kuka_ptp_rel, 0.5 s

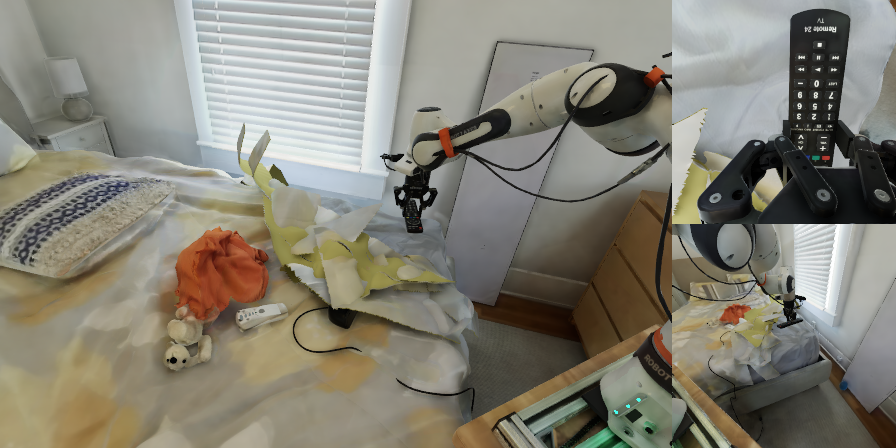R joints -22 63 31 -74 -36 126 -137, 735 -10 93, -1 -2 -100, -46 -89 2, 50. Camera -68 646 712, 75 -35 -56, -40 -91 4

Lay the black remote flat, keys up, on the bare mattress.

PTP_REL {A1 0.62, A2 5.34, A3 -0.37, A4 3.63, A5 -1.41, A6 1.59, A7 -0.09}
GRIP(9.8)
